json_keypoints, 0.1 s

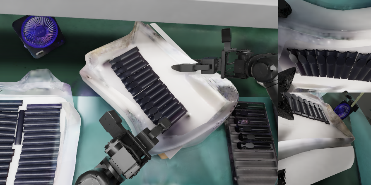R 530 -50 106, 27 79 -55, 51 -60 -62, 92. L 270 35 111, 43 -54 -72, 46 -56 69, 92. Camera 143 203 822, 35 -14 -93, -4 -99 13
{"right": {"points": [498.0, -145.3, 171.3, 501.5, -16.6, 140.1, 558.9, -83.9, 70.9]}, "left": {"points": [218.5, 100.2, 197.4, 295.6, 3.8, 149.4, 243.9, 66.6, 71.8]}}

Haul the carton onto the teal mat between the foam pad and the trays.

{"right": {"points": [482.9, -129.1, 173.1, 478.7, 0.7, 147.0, 537.4, -60.8, 73.5]}, "left": {"points": [213.5, 91.6, 206.0, 292.2, -5.7, 162.4, 241.9, 54.7, 82.0]}}
